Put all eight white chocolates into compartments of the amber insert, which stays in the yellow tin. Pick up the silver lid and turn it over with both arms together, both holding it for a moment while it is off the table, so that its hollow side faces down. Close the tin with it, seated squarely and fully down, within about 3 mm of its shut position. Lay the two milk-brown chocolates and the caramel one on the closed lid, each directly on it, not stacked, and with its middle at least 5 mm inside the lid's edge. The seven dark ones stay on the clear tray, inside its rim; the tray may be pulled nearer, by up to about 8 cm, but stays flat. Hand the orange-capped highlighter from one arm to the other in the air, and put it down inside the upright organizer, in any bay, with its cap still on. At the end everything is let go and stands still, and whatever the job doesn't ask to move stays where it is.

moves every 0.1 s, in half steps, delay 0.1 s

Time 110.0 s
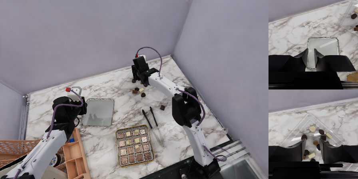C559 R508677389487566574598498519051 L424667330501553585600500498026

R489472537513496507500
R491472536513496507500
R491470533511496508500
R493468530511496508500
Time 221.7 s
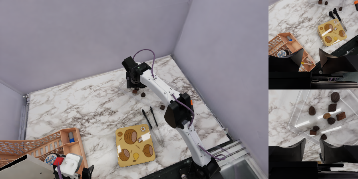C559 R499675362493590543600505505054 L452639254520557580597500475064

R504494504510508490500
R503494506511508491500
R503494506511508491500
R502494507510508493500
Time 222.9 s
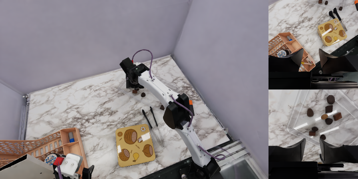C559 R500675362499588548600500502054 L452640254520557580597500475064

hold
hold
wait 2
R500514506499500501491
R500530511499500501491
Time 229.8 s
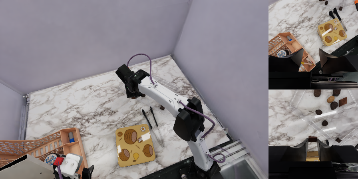C559 R498668341495590543598497518032 L452640254520557580597500475064

R466448411510474513490
R465446413509474514490
R471452444509482514490
R472458442507482513490
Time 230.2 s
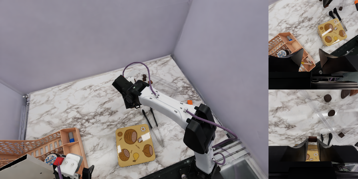C559 R496666326490590541595497531032 L452640254520557580597500475064

R475466437506480511490
R478470417504478507490
R476464432504480510490
R471458433506480511490
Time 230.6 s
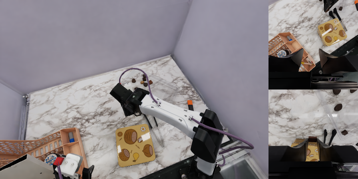C559 R494666315486590540592497540032 L452640254520557580597500475064

R476460432506482511490
R479466418504478510490
R481468434504482510490
R478470431504482510490
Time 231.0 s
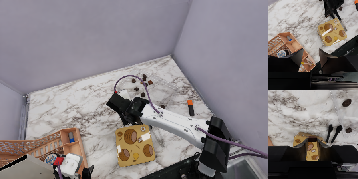C559 R491664304481590539587498549032 L452640254520557580597500475064

R479474432504484510490
R482480432503486508490
R482492430503488508490
R482498444504494510490
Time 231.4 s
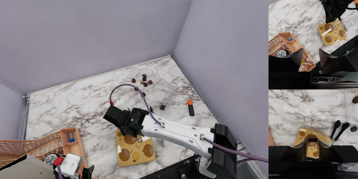C559 R490664293477590536582498558032 L452640254520557580597500475064

R487500465504500510490
R487502476504504510490
R486502486506506511490
R486500492506508511490
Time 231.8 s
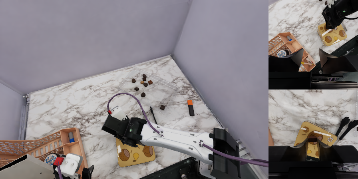C559 R489668287476591535579498561032 L452640254520557580597500475064

R489500495506506511490
R486496500506506511490
R489498503506506511490
R489492503504506510490
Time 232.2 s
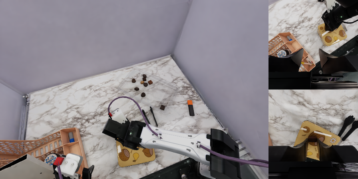C559 R489672285475590535579498561032 L452640254520557580597500475064

R489494503504506510490
R489494503504506507490
R490496502504506507490
R493500502503506506490
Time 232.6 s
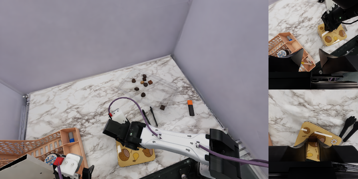C559 R488673286474590536580499560032 L452640254520557580597500475064

R494504500503504506490
R497504500503504503490
hold
hold
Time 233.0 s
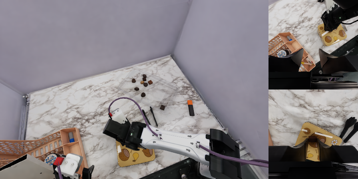C559 R487673286472589537580500560032 L452640254520557580597500475064

hold
hold
hold
hold
hold
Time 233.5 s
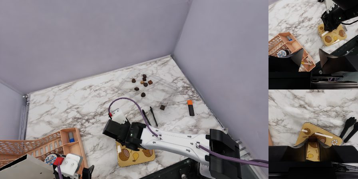C559 R487673286472588537580500560032 L452640254520557580597500475064

hold
R500502497500502500514
R500502497500502500508
R500502497500502500508
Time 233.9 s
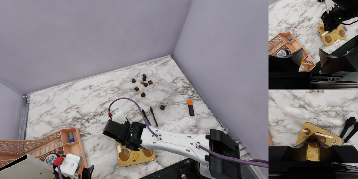C559 R487673286473588538581500559037 L452640254520557580597500475064

hold
R497496500
R496496501
R497496503
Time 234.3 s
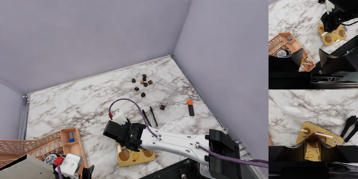C559 R488674285473589538581500559040 L452640254520557580597500475064

R500466508
R502436513
R512420534
R521414553
R538438573
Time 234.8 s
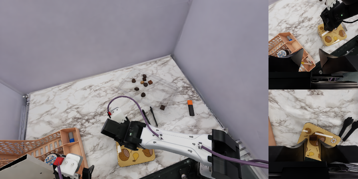C559 R486668287473588538581500558040 L452640254520557580597500475064

R549454584500500500500
R544464579
R538468576499494504500
R532468576500492506500
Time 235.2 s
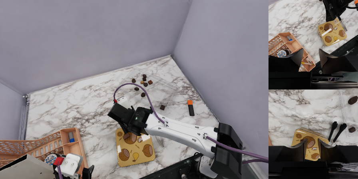C559 R493666300477589540584498554040 L452640254520557580597500475064

R530468582502490507500
R527468587503490508500
R524470590503490508500
R521476590503490508500
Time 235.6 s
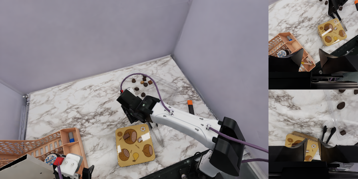C559 R500664311478589540585498553040 L452640254520557580597500475064

R520482592503490508500
R520494592500490506500
R521498590500490506500
R521496593500492506500
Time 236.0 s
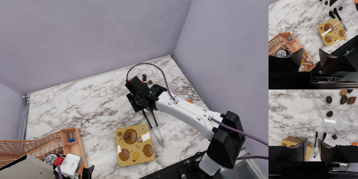C559 R505663325476588541585498552040 L452640254520557580597500475064

R524494593500492506500
R523492592503492506500
R527494590501490504500
R530496587500490503500
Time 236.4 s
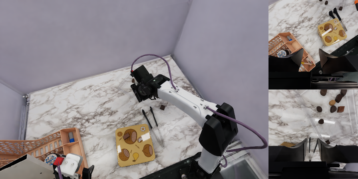C559 R510663339476587542586499551040 L452640254520557580597500475064

R528496589499490504500
R532500587499492504500
R534506583497492503500
R532508573497490503500
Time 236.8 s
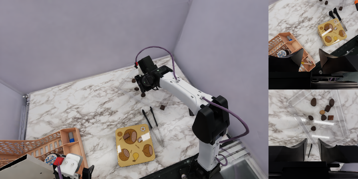C559 R515663353476587544586498550040 L452640254520557580597500475064

R531512574497490503500
R532516573497490503500
R528514566497492503500
R528522563497492503500
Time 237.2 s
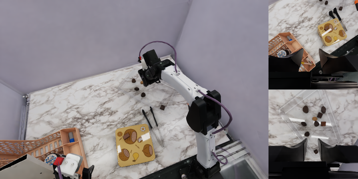C559 R520665366476586544586498550040 L452640254520557580597500475064

R528526555496492501500
R523526551497490503500
R519520535496492504500
R517518528496492504500
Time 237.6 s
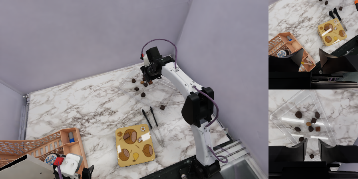C559 R523670375477587544587498550040 L452640254520557580597500475064

R513512527496492504500
R509508528499492504500
R510512524499492504500
R514514517497494503500
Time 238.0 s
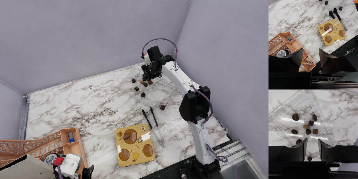C559 R525672379476586544586498550040 L452640254520557580597500475064

R513512515496494504500
R512508520499494504500
R512508520499494504500
R512508514499494504500
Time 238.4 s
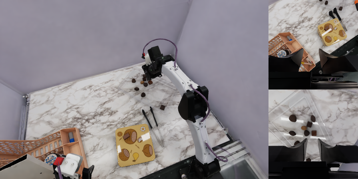C559 R526674381477587544586498550040 L452640254520557580597500475064

R509504511497494506500
R507502507497492506500
R504498507497492506500
R506500506499494504500
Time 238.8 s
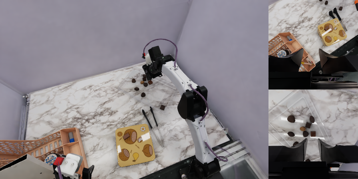C559 R526675382476587544586498551040 L452640254520557580597500475064

R506500506499494504500
R506500503499494504500
R506500503499494504500
R504500501
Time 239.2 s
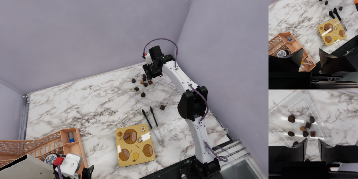C559 R527675382475587543586499552040 L452640254520557580597500475064

hold
hold
R496500499
hold
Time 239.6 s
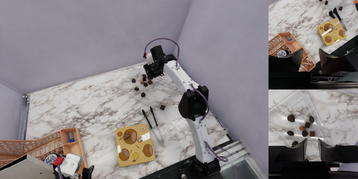C559 R527675383473587542585500553040 L452640254520557580597500475064

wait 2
R494518503500502500493
R494534506500502500493
R494534506500502500495
R496544507
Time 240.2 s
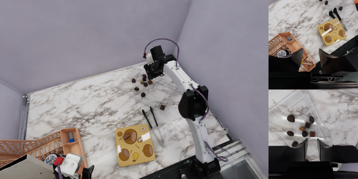C559 R527676383473587542585500553034 L452640254520557580597500475064

R497544506
R497538506
R499536504
R499532504
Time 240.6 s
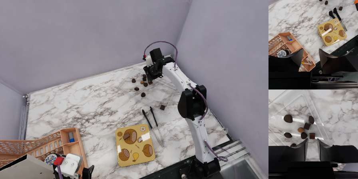C559 R527681383473587542585501553034 L452640254520557580597500475064

R499530504
R499526504
R499528504
R499524501
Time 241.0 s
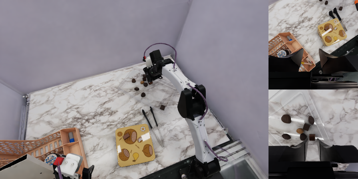C559 R527684384473587542585501553034 L452640254520557580597500475064

R499524501
R499520501
R499518501
R500518500
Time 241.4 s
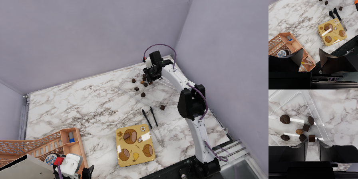C559 R527685384473586542585500553034 L452640254520557580597500475064

R500516500
R500514500
R499514499
R501512499
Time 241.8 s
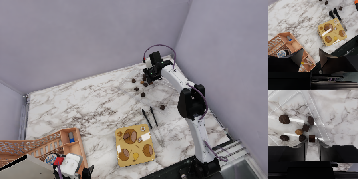C559 R527686384473586542585500553034 L452640254520557580597500475064

R501508499
hold
hold
hold
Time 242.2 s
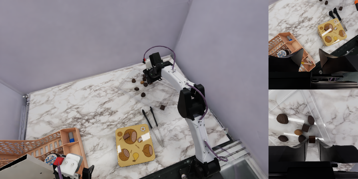C559 R527688384473587542585501553034 L452640254520557580597500475064

hold
hold
hold
hold
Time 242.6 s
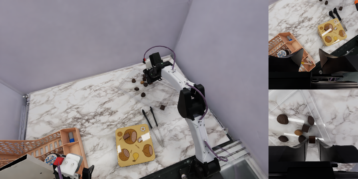C559 R527688384473586542585501553034 L452640254520557580597500475064

hold
hold
hold
R500496500
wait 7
R500496500500500500467
R500496500500500500467
R500496500500500500476
R499496501501500499476
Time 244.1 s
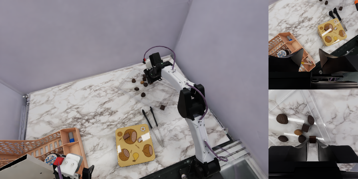C559 R527688384473587542585501552025 L452640254520557580597500475064

R499496501501500499476
R500496503
R499496501
R497496503
R497496503
R496498501
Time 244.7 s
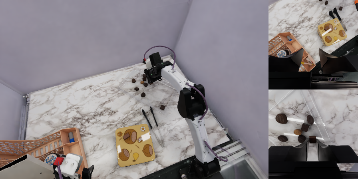C559 R527688384474587542585500552025 L452640254520557580597500475064

hold
hold
hold
hold
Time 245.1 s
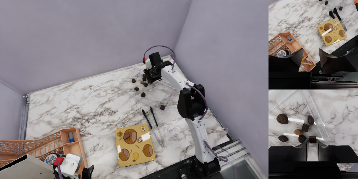C559 R527687384474587542585500552025 L452640254520557580597500475064

R499478501
R499454501
R496430490500498500490
R494420475
R493424444494494500490
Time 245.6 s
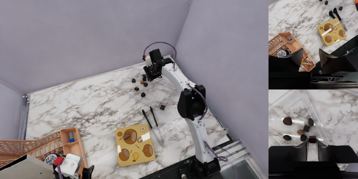C559 R526681385473586544585499553025 L452640254520557580597500475064

R492408422496494499490
R490392412500492500490
R487386413506494503490
R489410425506494503490
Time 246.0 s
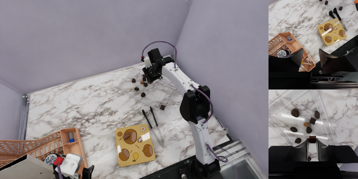C559 R524673375473588539583500556025 L452640254520557580597500475064

R490444421
R489470422501496501490
R489482417501496501490
R483474417504494504490
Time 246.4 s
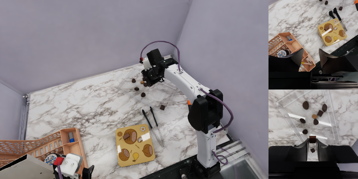C559 R522666361472588537581500559025 L452640254520557580597500475064

R478464420509496506490
R478462420510496507490
R479466418510496507490
R479474415507496507490
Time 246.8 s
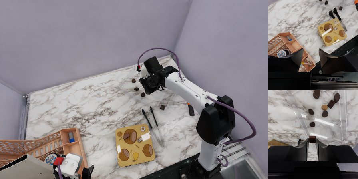C559 R519665347470589536578501563025 L452640254520557580597500475064

R482480415506496506490
R480482417506496506490
R482482415506498506490
R483484414504498504490
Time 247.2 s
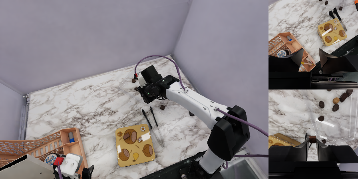C559 R516663333468588534574501567025 L452640254520557580597500475064

R483484414504498504490
R483484414504498504490
R485488413504498504490
R487490413504498504490
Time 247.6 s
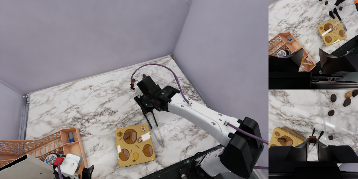C559 R512662318466588533571501570025 L452640254520557580597500475064

R487490413
R486492414503500503490
R487496415503500503490
R489504414
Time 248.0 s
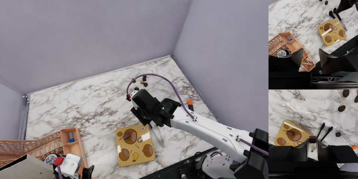C559 R508660304463587533567501574025 L452640254520557580597500475064

R496510432501504501490
R498520445501506501490
R501530459501508501490
R504528473501508501490
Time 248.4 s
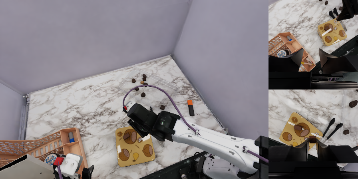C559 R506662292463587531565501576025 L452640254520557580597500475064

R503530480503508503490
R500526492504508504490
R500522494504506504490
R500520497504504504490
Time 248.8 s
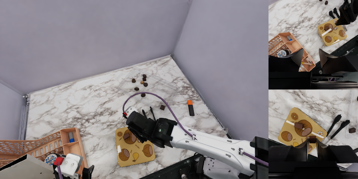C559 R506667287464588531566501575025 L452640254520557580597500475064

R500520503504504504490
R503522506503504503490
R504524504
R504524504
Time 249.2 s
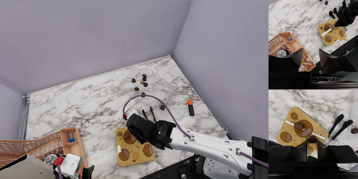C559 R505669287463587532566501575025 L452640254520557580597500475064

R506522503
R506522503
R506522503
R506522503
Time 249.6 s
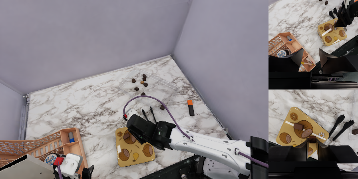C559 R505671287462587532566501575025 L452640254520557580597500475064

R509522503
R509518503
R509518503
R510518501
